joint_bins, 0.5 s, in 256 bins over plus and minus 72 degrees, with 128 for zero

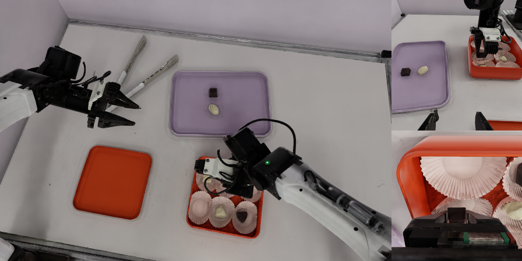R joints 45 117 81 -38 -11 -41, 285 -68 34, 4 32 -95, -100 4 -2, 24. L joints -9 110 80 -38 66 67, 377 188 169, 1 -92 -39, -100 -1 0, 35. Camera 131 -14 758, 36 7 -93, 15 -99 -1

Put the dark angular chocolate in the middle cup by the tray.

128 128 128 128 128 128 36 128 128 128 128 128 128 98
